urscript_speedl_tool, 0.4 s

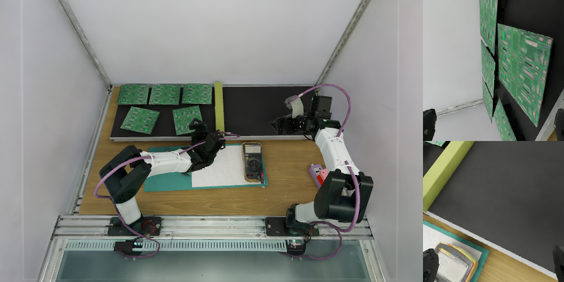R 283 753 543, -43 66 62, 88 14 46, 89. L -63 802 527, -22 33 92, 5 94 -33, 89. Camera 950, 0 86 51, 100 0 0

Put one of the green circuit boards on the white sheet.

speedl(in_tool([0.000, 0.000, 0.000, 0.00, 0.00, 0.00]), a=5) # right
rq_move(0) # right
speedl(in_tool([0.008, 0.019, 0.046, 0.05, 0.09, -0.13]), a=5) # left
rq_move(0) # left
